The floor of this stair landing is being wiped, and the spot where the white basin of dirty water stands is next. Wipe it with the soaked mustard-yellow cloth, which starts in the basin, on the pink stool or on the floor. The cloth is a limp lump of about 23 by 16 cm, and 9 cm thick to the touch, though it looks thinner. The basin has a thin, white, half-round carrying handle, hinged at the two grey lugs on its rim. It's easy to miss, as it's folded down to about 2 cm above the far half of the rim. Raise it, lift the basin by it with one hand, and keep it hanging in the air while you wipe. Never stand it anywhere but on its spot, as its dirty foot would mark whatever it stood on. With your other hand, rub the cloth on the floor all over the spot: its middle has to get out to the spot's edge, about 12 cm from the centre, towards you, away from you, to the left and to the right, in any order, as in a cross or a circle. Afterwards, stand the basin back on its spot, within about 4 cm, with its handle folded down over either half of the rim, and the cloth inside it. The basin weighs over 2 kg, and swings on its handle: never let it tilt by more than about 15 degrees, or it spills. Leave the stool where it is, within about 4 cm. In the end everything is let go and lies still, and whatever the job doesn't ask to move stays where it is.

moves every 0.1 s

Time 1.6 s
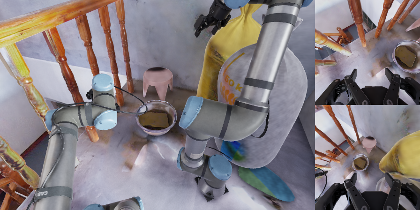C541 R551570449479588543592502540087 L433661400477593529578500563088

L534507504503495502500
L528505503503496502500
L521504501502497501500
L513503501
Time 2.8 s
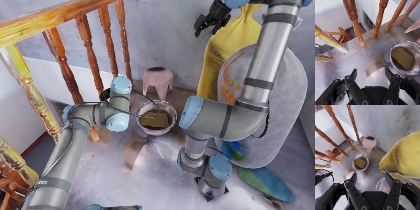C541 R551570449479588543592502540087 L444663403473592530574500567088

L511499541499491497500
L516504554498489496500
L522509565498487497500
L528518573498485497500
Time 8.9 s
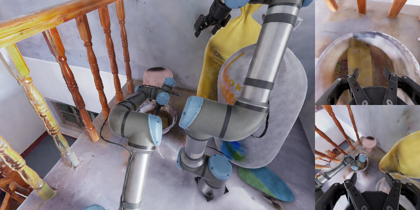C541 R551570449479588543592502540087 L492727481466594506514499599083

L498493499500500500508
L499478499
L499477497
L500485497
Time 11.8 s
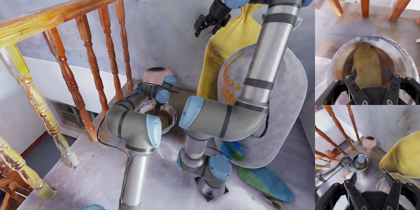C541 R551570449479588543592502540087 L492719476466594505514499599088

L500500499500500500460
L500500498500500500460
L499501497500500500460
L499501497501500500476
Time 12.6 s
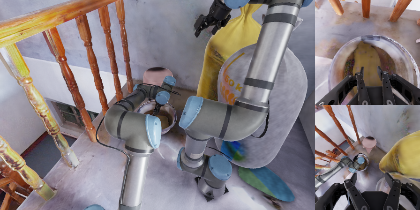C541 R551570449479588543592502540087 L492719475466594506514498599046

L499501497
L500501497501500500500
L500501497
L500501497
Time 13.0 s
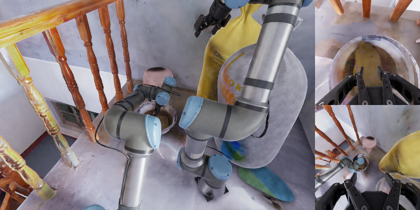C541 R551570449479588543592502540087 L492719474466594507514497599046

L499501497
L499501497501500499500
L500501497
L500501497
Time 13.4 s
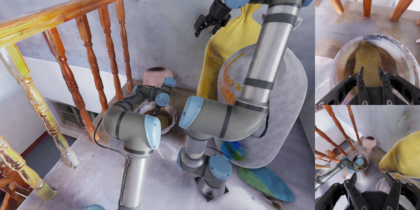C541 R551570449479588543592502540087 L492720473467594508514496599046

L499501498
L499501497
L499502497
L499502497501500500500
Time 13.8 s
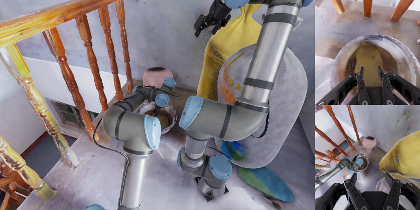C541 R551570449479588543592502540087 L491720472467594508514496599046

L500501498
L500501497
L500501497
L499501497
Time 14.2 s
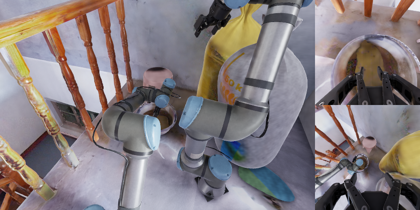C541 R551570449479588543592502540087 L491720471467594509514495599046

L499501497501500500500
L499501497
L500501497
L500501497
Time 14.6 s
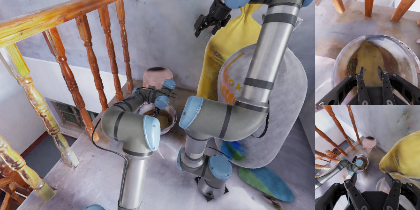C541 R551570449479588543592502540087 L491720470467594510514494599046

L500502497501500500500
L499501497
L500501497
L500501497
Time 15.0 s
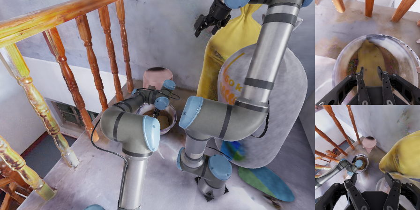C541 R551570449479588543592502540087 L491720469467594511514494599046

L500502498
L499503499
L499503500
L499504500
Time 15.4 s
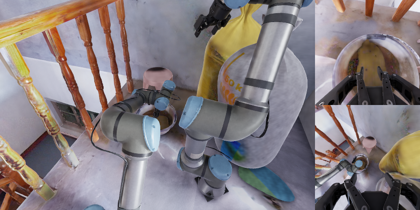C541 R551570449479588543592502540087 L491721469467594511514493599046

L500504500
L500505500
L499505500
L499505499
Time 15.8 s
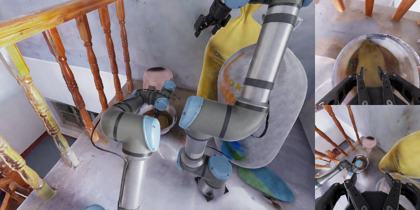C541 R551570449479588543592502540087 L491721469467594511514493599046

L499506499
L499506499
L500506500
L499506500
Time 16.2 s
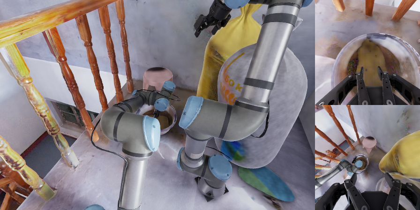C541 R551570449479588543592502540087 L491722469467594511514493599046

L499506500
L499506500
L499506499
L499506499
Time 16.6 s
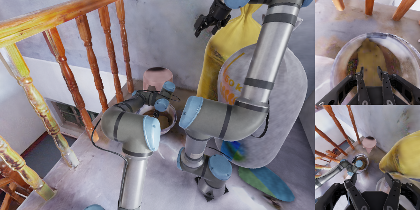C541 R551570449479588543592502540087 L491723469467594511514493599046

L499506499
L500506500
L500507500
L499507500
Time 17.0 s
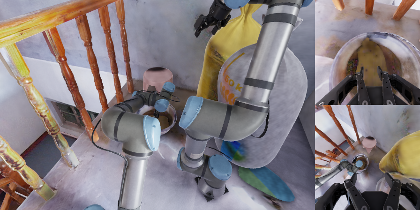C541 R551570449479588543592502540087 L491724469467594511514493599046

L499505500
L499506499
L500506499
L500507499
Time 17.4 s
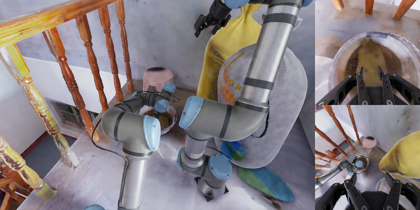C541 R551570449479588543592502540087 L491725469467594512514493599046

L500507499
L500507499
L499508498
L499508498
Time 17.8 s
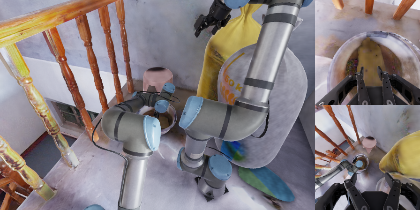C541 R551570449479588543592502540087 L491725469467594512514493599046

L500500500500500500500
L500500500
hold
hold
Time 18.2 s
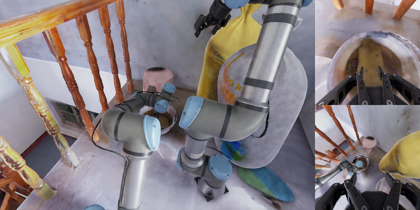C541 R551570449479588543592502540087 L491725469467594512514492599046

hold
hold
L500503499499500500504
L499505500498500501500
L499507500498500501513
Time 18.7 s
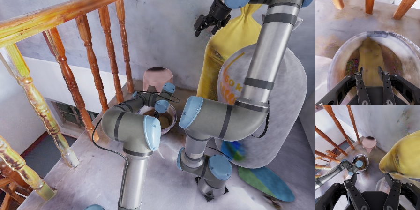C541 R551570449479588543592502540087 L491726469467594511514493599050

L499507500498500501509
L499507499498500500517
L499508499497500500509
L500507498497500500494
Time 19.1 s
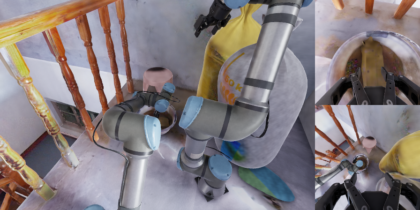C541 R551570449479588543592502540087 L491726469467594510514495599068

L500500500500500500486
L500500500500500500487
L500502499
L500502499
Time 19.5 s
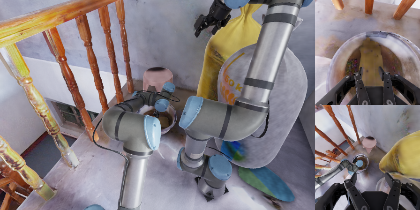C541 R551570449479588543592502540087 L491726470467594510514495599054

L500502499
hold
hold
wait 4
L500501498499500500494
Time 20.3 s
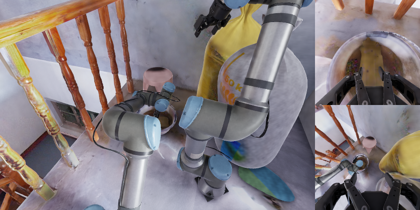C541 R551570449479588543592502540087 L491726470467594510514495599054

L500501497499500500494
L500502496500500500494
L500503496502500500500
L500505497503500500500
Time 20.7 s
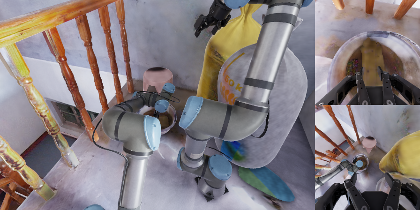C541 R551570449479588543592502540087 L491726469467594511514494599048

L500506498503500500500
L500508499502500499500
L500500500500500500500
L500500500
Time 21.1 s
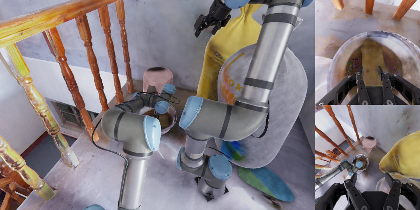C541 R551570449479588543592502540087 L491726469467593512514492599048

hold
hold
hold
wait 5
L500500501504500499510
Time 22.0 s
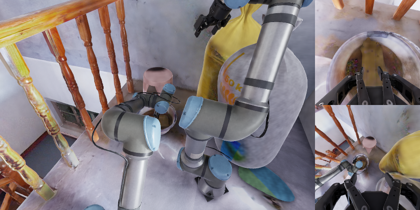C541 R551570449479588543592502540087 L491726469467593513514491599048

L500500502508500499510
L500498503510500498509
L501497504510500499500
L501497504508500499516
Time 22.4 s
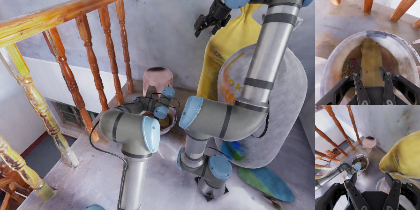C541 R551570449479588543592502540087 L491727470469592523514480597058

L500498503506500499516
L500498503504500499515
L500498503504500499500
L500498503504500500500
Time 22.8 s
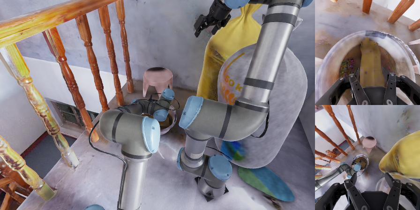C541 R551570449479588543592502540087 L491727471470591528514475596074

L500499503504500500500
L500498503504500500500
L500499503505500499500
L500499502505500499500
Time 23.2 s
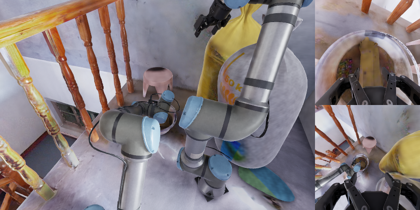C541 R551570449479588543592502540087 L491728472470590532514470595074

L500498502503500499500
L500498502502500500514
L500499503501500500514
L500499503502500500513
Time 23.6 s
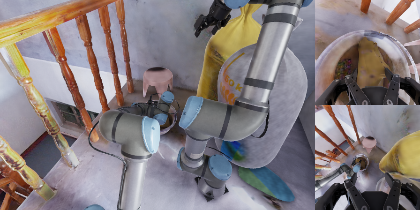C541 R551570449479588543592502540087 L491727472470589535514468594087

L500501502
L500500503
L500501503
L500501504502500500500
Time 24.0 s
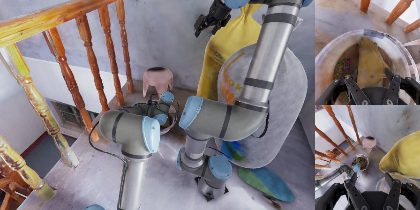C541 R551570449479588543592502540087 L491728473471589535514467594088

L500501503
L500501503
L500501502
L500501503501500500500
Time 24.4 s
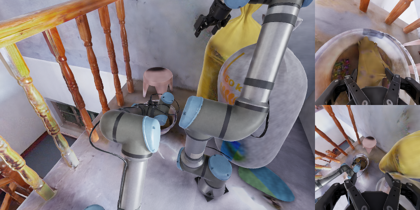C541 R551570449479588543592502540087 L491729474471588536514466593088

L500501503
L500501503502500500500
L500502502
L500501502
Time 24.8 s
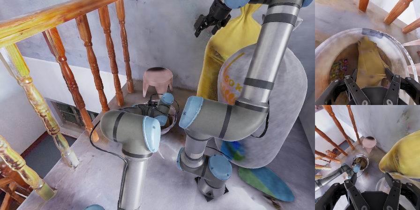C541 R551570449479588543592502540087 L491729475471588538514465593088

L500502502
L500501502
L500502502
L500501503
